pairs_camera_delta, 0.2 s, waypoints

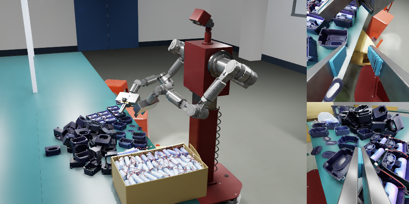R -211 66 2082, -33 68 -66, -93 -13 33, 0. L -90 76 2050, -39 46 80, 78 -30 55, 42. Camera 840, 0 -94 -34

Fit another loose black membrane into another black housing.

R: position x=+0 y=+0 z=+0 | L: position x=-9 y=+4 z=-9 rotation rx=-1.3 ry=-3.4 rz=-0.6 grip=+1
